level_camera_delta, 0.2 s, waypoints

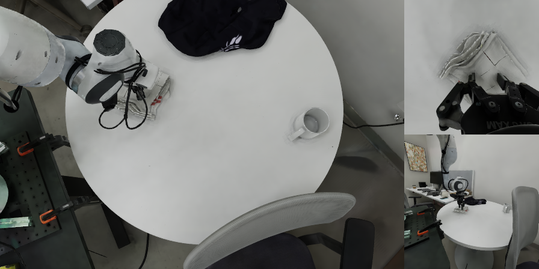R -200 1038 334, 0 100 1, -41 0 91, 51. Camera 1065, 0 99 17, 100 0 0

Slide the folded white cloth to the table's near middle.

R529497419499501501499
